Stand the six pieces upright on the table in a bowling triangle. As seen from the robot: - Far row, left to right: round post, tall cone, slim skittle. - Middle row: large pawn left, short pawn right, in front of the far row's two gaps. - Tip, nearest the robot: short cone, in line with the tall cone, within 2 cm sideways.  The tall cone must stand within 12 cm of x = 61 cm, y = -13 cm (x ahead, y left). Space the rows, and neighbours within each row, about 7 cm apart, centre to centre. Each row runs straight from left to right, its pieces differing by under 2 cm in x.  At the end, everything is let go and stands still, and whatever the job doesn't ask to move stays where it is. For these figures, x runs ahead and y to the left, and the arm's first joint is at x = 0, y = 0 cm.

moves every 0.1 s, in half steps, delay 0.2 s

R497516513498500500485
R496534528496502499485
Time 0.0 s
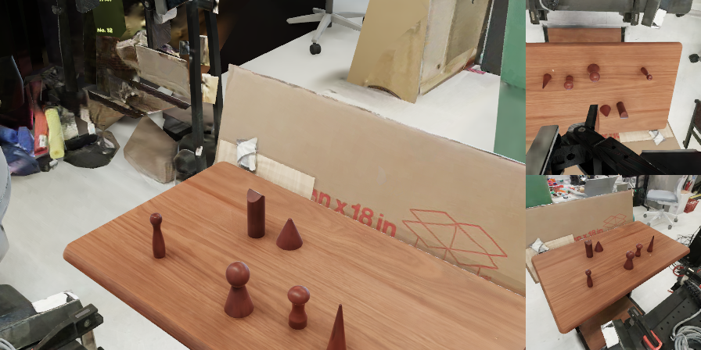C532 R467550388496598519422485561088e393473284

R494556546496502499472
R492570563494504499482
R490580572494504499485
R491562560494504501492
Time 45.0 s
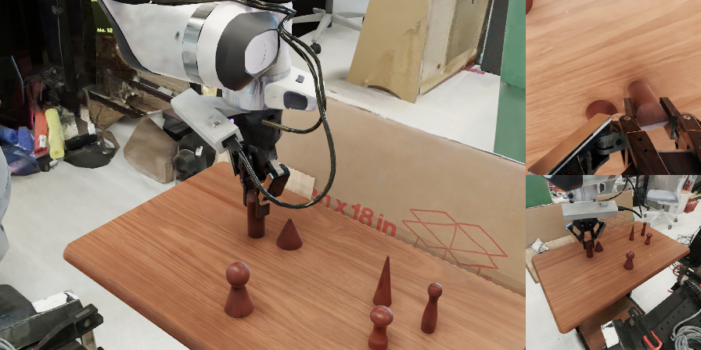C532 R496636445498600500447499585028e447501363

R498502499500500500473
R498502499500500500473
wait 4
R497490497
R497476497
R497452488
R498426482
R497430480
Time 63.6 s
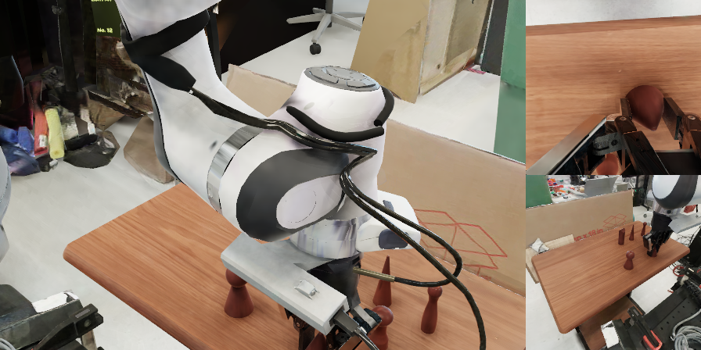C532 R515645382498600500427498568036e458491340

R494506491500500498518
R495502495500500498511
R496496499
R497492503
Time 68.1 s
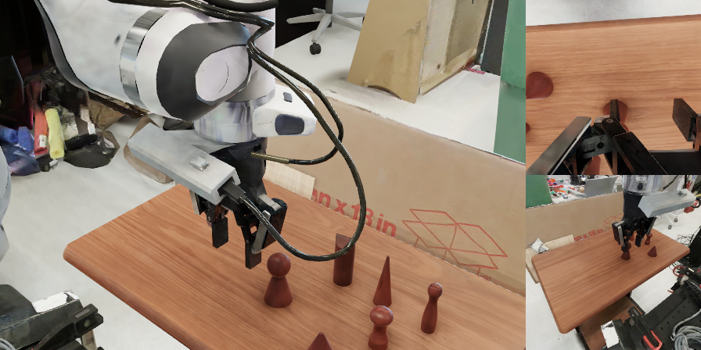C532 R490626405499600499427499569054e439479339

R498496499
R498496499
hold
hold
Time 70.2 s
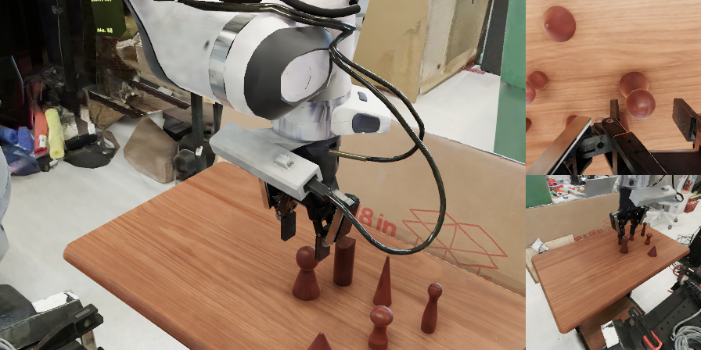C532 R511630412499600501429499570054e451489345

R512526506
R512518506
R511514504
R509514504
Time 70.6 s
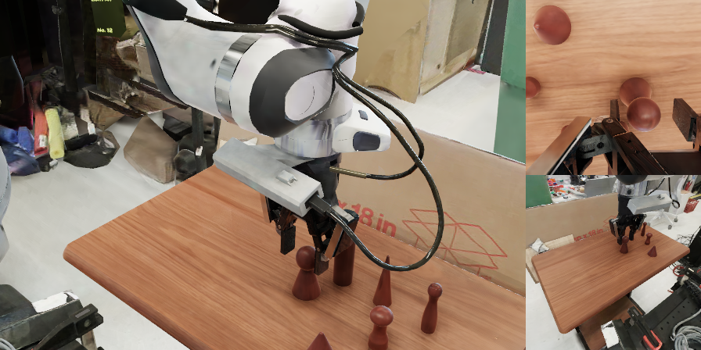C532 R512634412498600500429499570054e453492347

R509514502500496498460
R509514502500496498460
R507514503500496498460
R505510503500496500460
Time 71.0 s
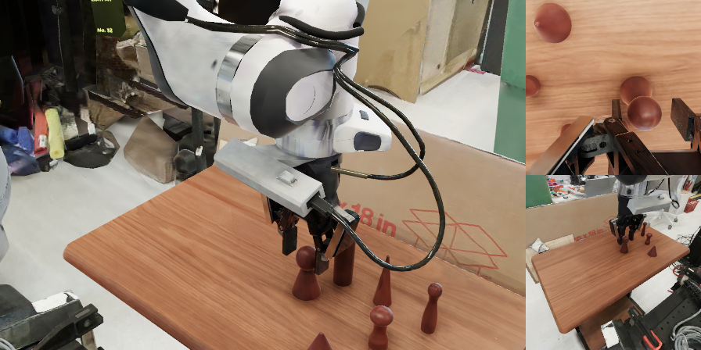C532 R512635412498600500428499570046e453492348

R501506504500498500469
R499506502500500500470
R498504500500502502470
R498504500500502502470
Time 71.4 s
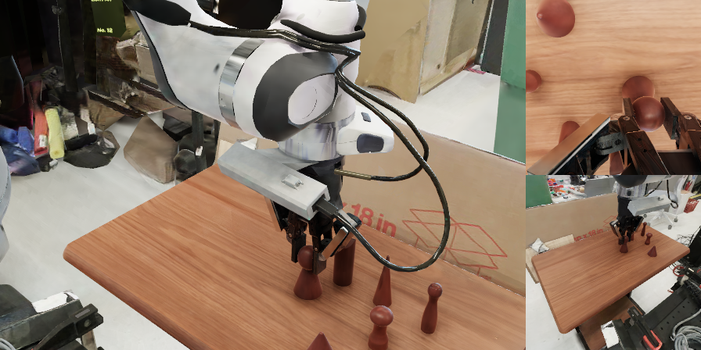C532 R513635412499600500427500568031e453493348

R498504500
R498504500
R498504500
R496504499
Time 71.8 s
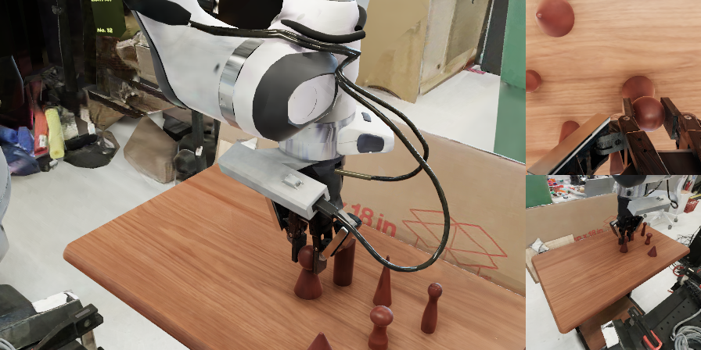C532 R513635412499600500427499569031e453493349

R496492499
R496480499
R500454492
R505430485
R504430483
R500436482
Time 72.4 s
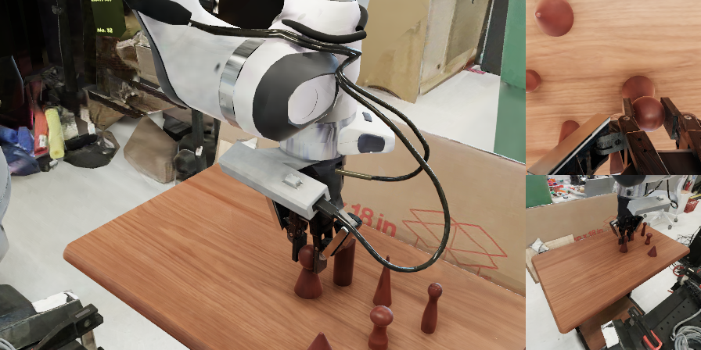C532 R514635413499600500427499569031e453492348

R496450481
R492462481
R490468482
R490470482
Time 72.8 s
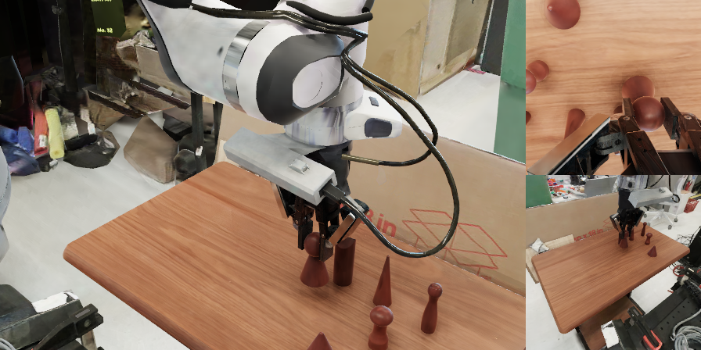C532 R515631413500600501427499569031e452491347

R490470484
R491476486
R491486490
R493496496
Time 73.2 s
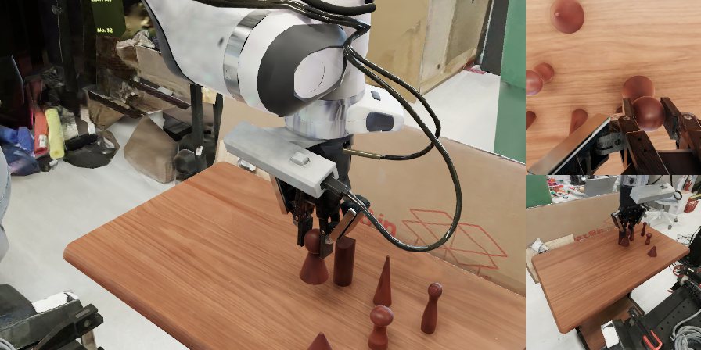C532 R515628411499600500427499569031e451489346

R496504501
R499506504
R501506504
R503506505
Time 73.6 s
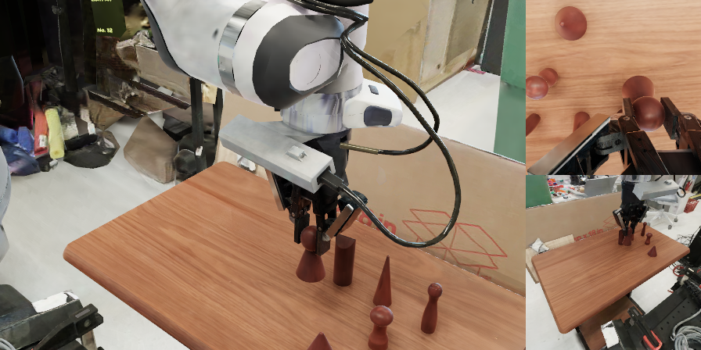C532 R513626410498600500427499569031e450487344

R505504505
R505504505
R505504505
R505504505
R505504505
R513498493
R519492483
R533498457
R543506437
R533506447
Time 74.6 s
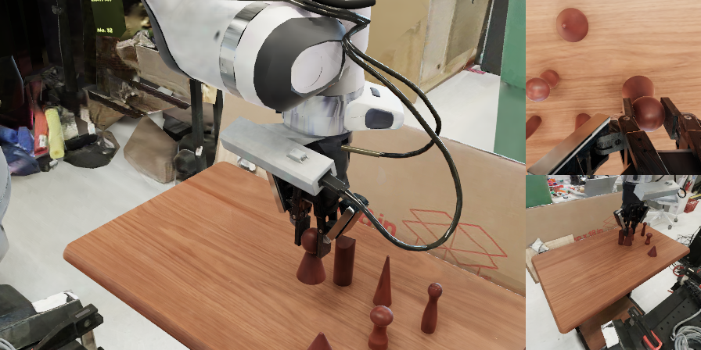C532 R514626409498600500428499569031e450487344

R523524458
R513542475
R506550488
R503554495
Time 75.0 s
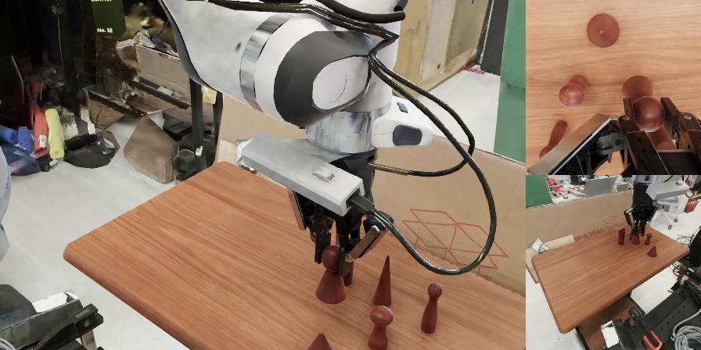C532 R520628401497600499428499569031e453488342

R503542497
R506530499
R508514500
R508508500
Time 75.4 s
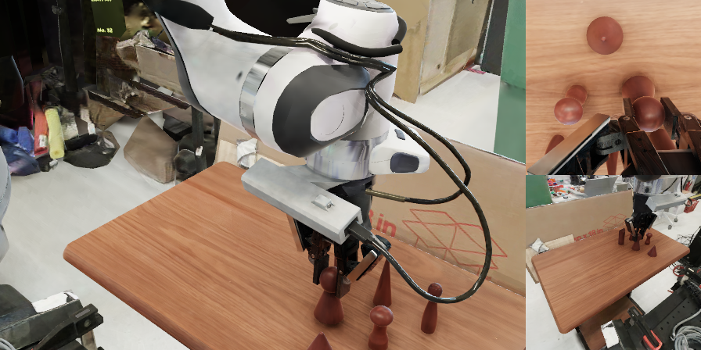C532 R519635400497600499428498569031e455491343

R508508500
R508508500
R508508500501498496518
R508508500501498496518
R506508499501498498518
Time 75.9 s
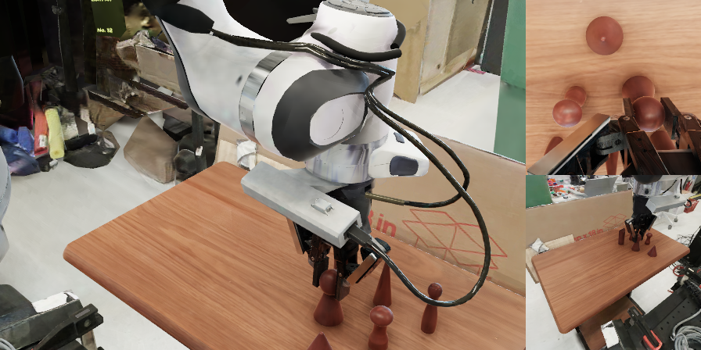C532 R519635400497600499428498569031e456491344

R504506499500500498511
hold
R499494502
R497492505
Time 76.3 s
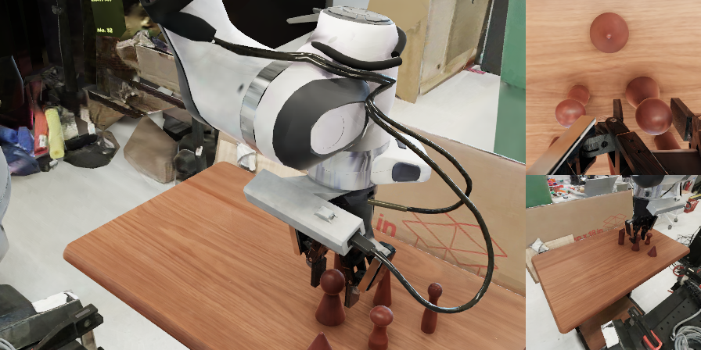C532 R520637400498600500427499568049e457492344

R499492502
R500494500
R500494498
R500494498
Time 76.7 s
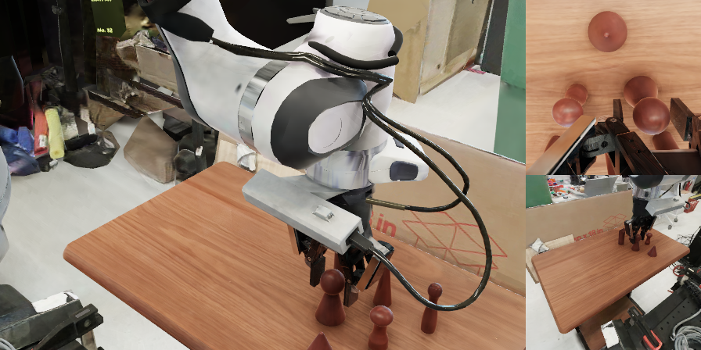C532 R520637400499600500427499568049e456492345

R498494499
R495474497
R495454495
R492410494
R488374491
